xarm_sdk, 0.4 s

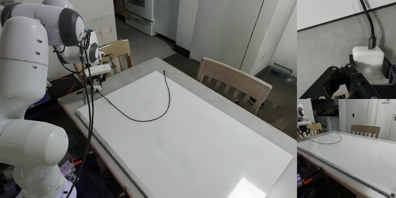R 431 492 34, -2 1 -100, -97 24 2, 46. Camera 54 -450 793, 48 58 -66, 77 -64 0
arm.set_servo_cartesian([431.1, 491.6, 33.8, 178.8, 0.2, -104.2])
arm.set_gripper_position(440)

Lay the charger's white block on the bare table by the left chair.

arm.set_servo_cartesian([432.2, 496.4, 15.9, 180.1, 0.1, -103.7])
arm.set_gripper_position(48)
